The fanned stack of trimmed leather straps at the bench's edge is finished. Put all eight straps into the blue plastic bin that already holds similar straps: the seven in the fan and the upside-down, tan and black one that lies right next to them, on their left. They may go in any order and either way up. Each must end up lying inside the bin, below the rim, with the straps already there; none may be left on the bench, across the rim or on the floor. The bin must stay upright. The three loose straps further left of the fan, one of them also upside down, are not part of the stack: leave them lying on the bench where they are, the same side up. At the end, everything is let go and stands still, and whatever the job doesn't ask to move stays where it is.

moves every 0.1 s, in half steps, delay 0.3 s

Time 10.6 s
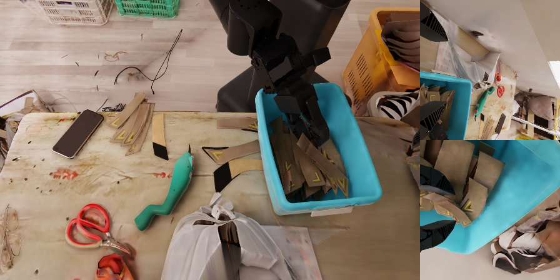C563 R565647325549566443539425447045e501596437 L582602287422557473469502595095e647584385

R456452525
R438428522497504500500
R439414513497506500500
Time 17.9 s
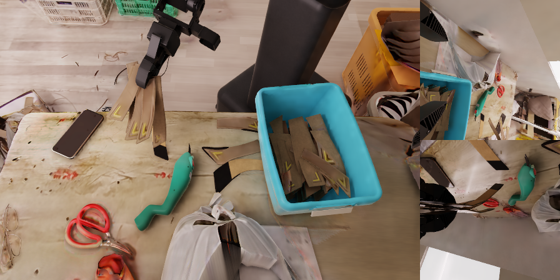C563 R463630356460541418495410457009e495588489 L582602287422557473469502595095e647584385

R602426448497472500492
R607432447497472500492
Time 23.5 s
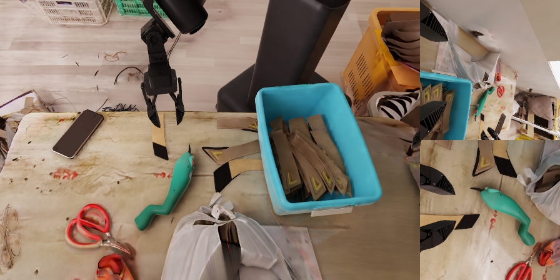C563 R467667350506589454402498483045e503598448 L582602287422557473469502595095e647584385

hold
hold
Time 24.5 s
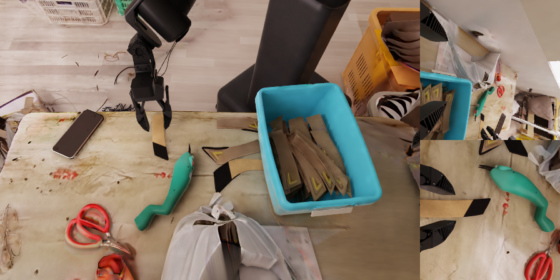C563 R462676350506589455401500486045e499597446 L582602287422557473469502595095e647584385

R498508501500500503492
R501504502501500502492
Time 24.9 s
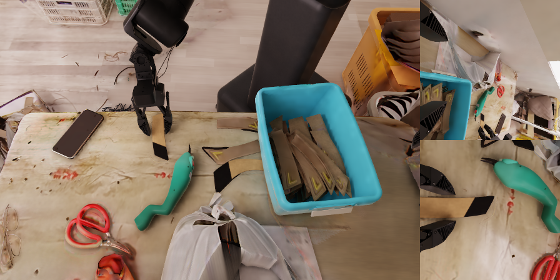C563 R461680350506589455401500487044e497596445 L582602287422557473469502595095e647584385

R499504506503498500488
R499504506503500500489
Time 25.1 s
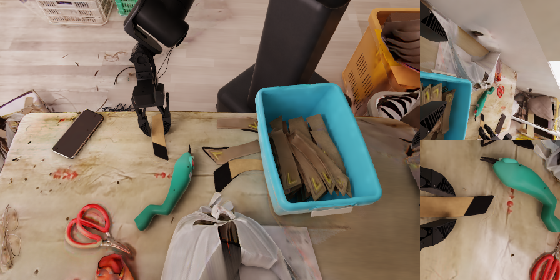C563 R461680349506589454401500487037e496596446 L582602287422557473469502595095e647584385

R501486504502500499489
R501470504
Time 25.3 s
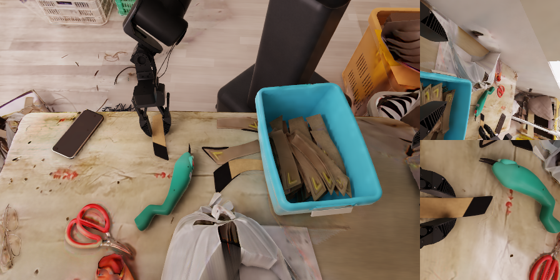C563 R461680350506589455401499486037e495595446 L582602287422557473469502595095e647584385

R511430494
R521404488e471490521
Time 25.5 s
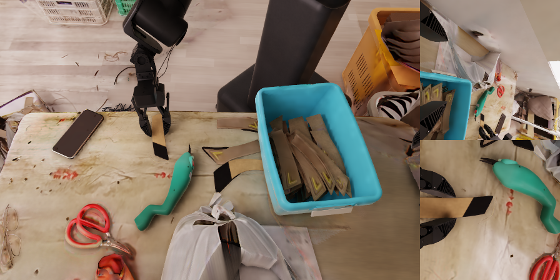C563 R461679351506589456401500487037e495595446 L582602287422557473469502595095e647584385

R516432485e474490513
R504474489
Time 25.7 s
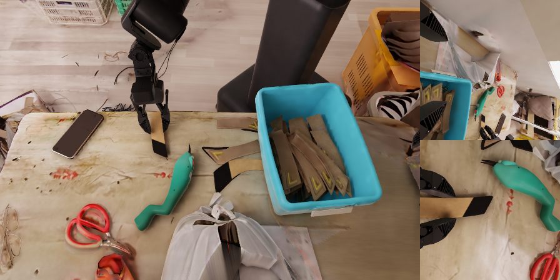C563 R461674351506590457401501488037e493595448 L582602287422557473469502595095e647584385

R504498499
R504500499
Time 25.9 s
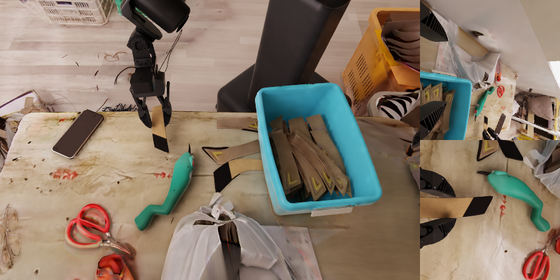C563 R463666350506589455401500487037e492594449 L582602287422557473469502595095e647584385

R504500499
R504498499
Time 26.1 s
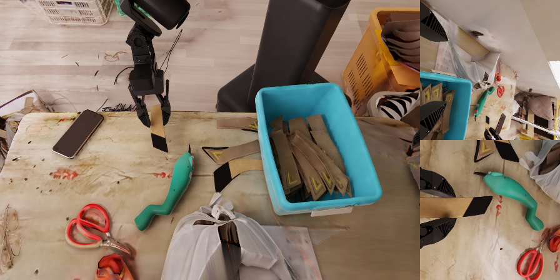C563 R463666350506589455401500487037e491594449 L582602287422557473469502595095e647584385

hold
hold
hold
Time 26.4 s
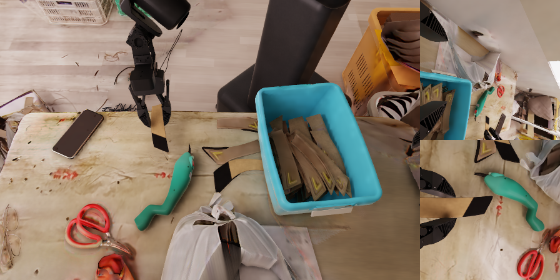C563 R463666350506589456401500487037e491594449 L582602287422557473469502595095e647584385

hold
hold
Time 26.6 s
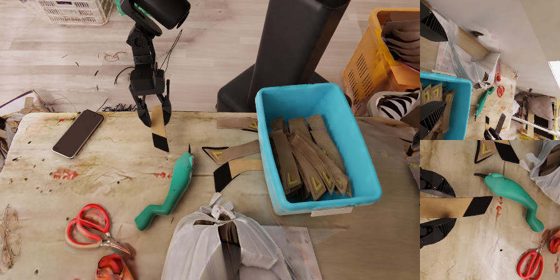C563 R463665350506589455401500486037e491594449 L582602287422557473469502595095e647584385

R540468489497494500490
R578438478494488499490
R601422469493482498490
R601424472495482497490
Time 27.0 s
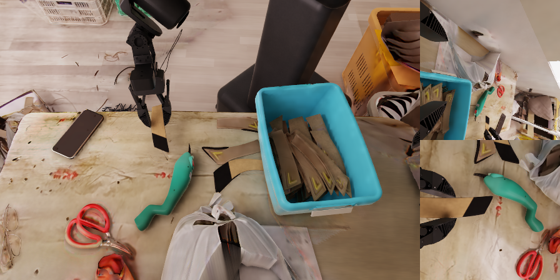C563 R465663349506589455401500486037e491594450 L582602287422557473469502595095e647584385

R597420470493482498490
R597418468492484499490
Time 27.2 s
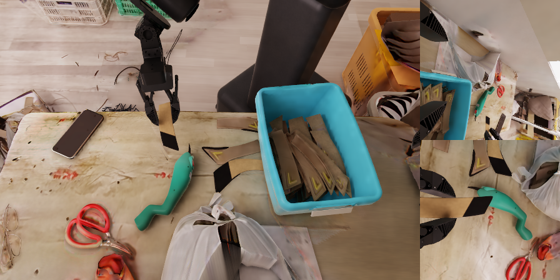C563 R475656347510588454402500480037e491594450 L582602287422557473469502595095e647584385

R599420469492482499490
R600422468492482496490
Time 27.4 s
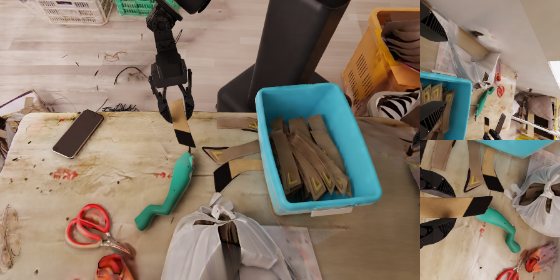C563 R485648344513587453403501474037e491594448 L582602287422557473469502595095e647584385

R600430468493484498490
R604436467493484498490
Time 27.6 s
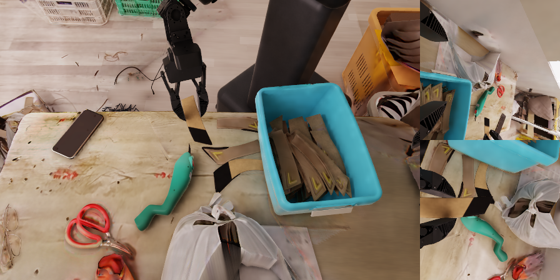C563 R495640341516586452405501469037e491594445 L582602287422557473469502595095e647584385

R611452469493482498490
R613466468495484497490
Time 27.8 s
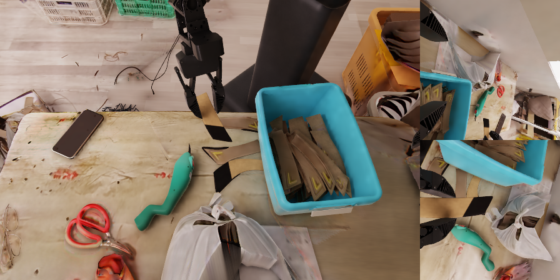C563 R504633338520585451407501464037e492593441 L582602287422557473469502595095e647584385

R623486470496484495490
R628498471499484496490
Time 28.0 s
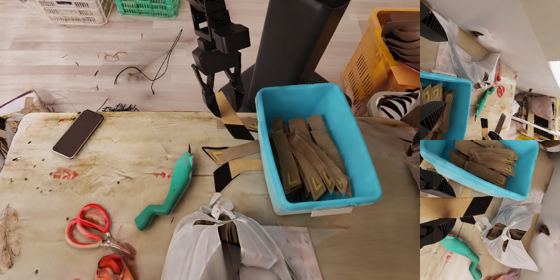C563 R515627335523583450409500459037e496593436 L582602287422557473469502595095e647584385

R602504474495486497490
R566498480495492497490
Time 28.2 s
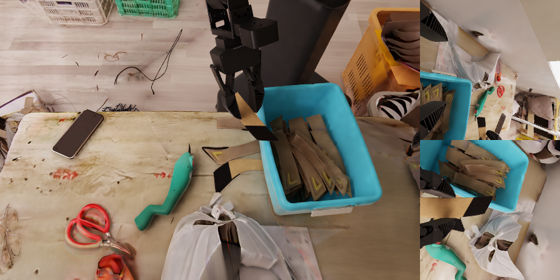C563 R527625331527582450412500453037e501594431 L582602287422557473469502595095e647584385

R524494491
R498492494
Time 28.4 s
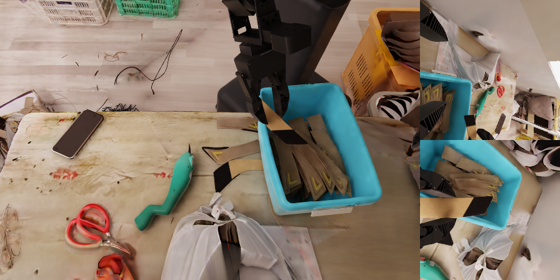C563 R539626329531581450414501448037e503593428 L582602287422557473469502595095e647584385

R496498498
hold
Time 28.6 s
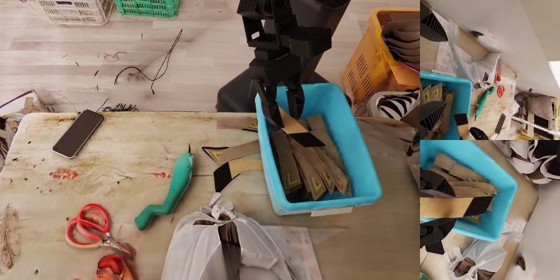C563 R543625328533580450415501447037e502593427 L582602287422557473469502595095e647584385

hold
hold
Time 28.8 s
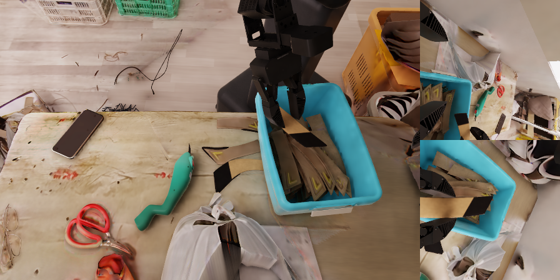C563 R542625327532580449415501447037e502592427 L582602287422557473469502595095e647584385

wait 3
R535512492495494497490
R570524485488490494490
R576542490489490493490
R566550493492490493490
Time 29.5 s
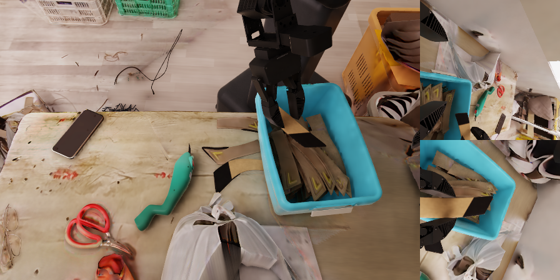C563 R544625326533578448416500446037e503593427 L582602287422557473469502595095e647584385

R550562495496494495490
R537572498
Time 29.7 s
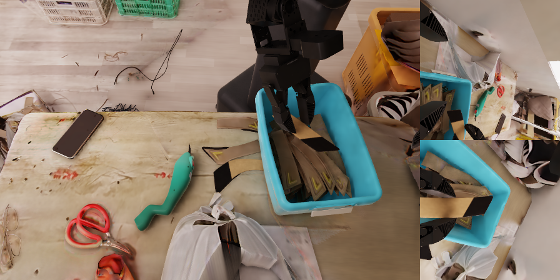C563 R552628324537575445418500443037e505594429 L582602287422557473469502595095e647584385

R528576500
R526576500
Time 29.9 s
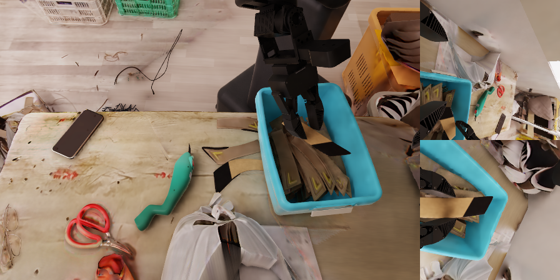C563 R557634323540573444419499441037e507595431 L582602287422557473469502595095e647584385

R517548502501498502515
R505520503501498502515
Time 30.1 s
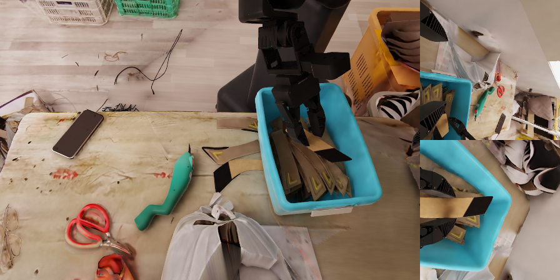C563 R559641323540573444419500441037e508596431 L582602287422557473469502595095e647584385

R502500499500500500512
R501502502500500500505
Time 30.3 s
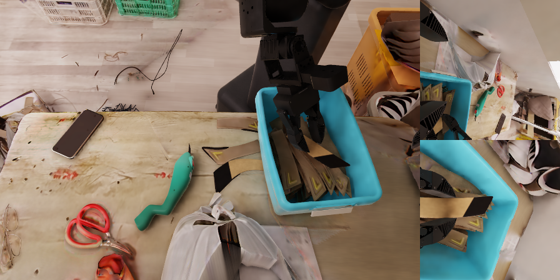C563 R561647323540574445419500441038e508596431 L582602287422557473469502595095e647584385

R500500500
hold
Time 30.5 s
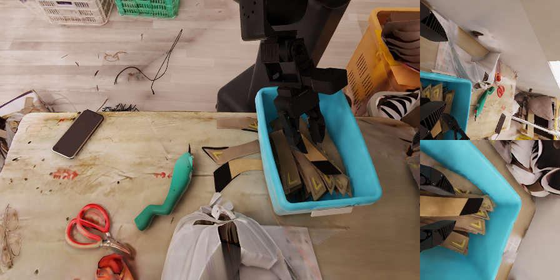C563 R562647323540573445419500441049e508596431 L582602287422557473469502595095e647584385

hold
hold
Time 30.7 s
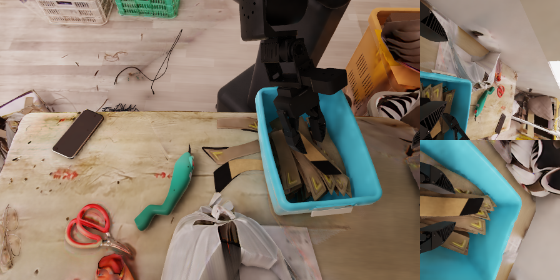C563 R561647323540574445419500441050e507596432 L582602287422557473469502595095e647584385

R480476514
R460452527
R442426524
R440412515
R437398505
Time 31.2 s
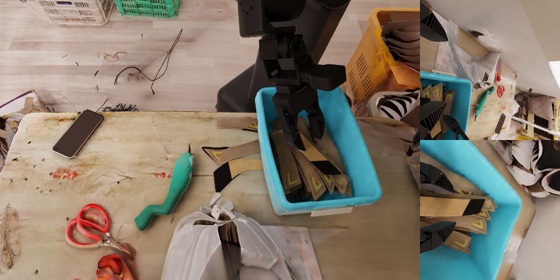C563 R558644326540574446419500441050e504596433 L582602287422557473469502595095e647584385

R433390500
R458430496e460478486
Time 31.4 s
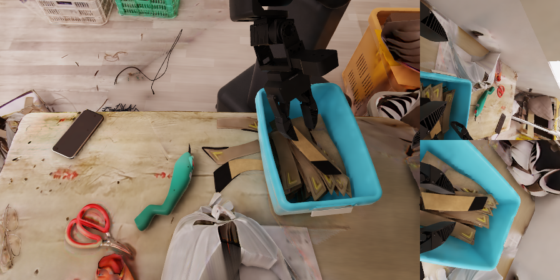C563 R552635329540574446420501441050e500594434 L582602287422557473469502595095e647584385

R483474495e478488495
R496500501
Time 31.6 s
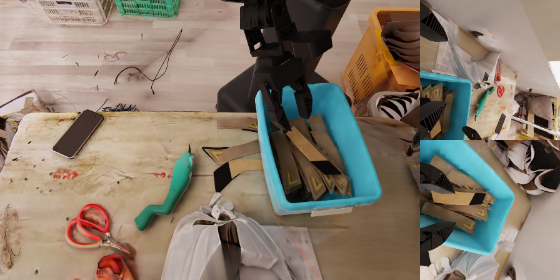C563 R546625329540574446420501440050e495592433 L582602287422557473469502595095e647584385

hold
hold
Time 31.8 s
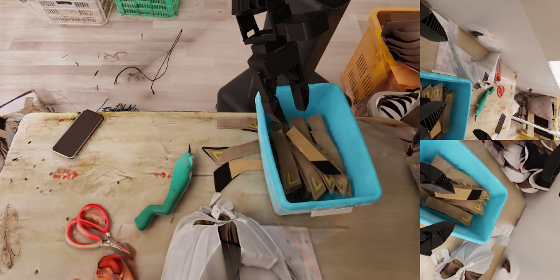C563 R544622329540573445419500441050e493591432 L582602287422557473469502595095e647584385

hold
hold
